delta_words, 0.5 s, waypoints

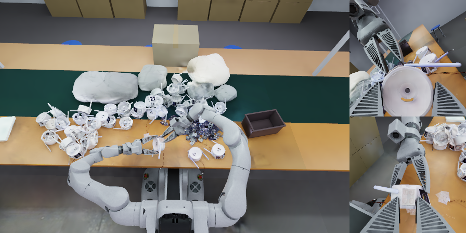R -48 1179 595, -67 69 -26, -34 2 94, 34. L -97 1224 574, 93 23 28, 11 56 -82, 106. Camera 1373, 2 83 55, 100 -2 0

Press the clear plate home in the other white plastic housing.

R left 13 up 13 near 5 tipaway 0 close 3 L up 1 tipaway 0 close 40
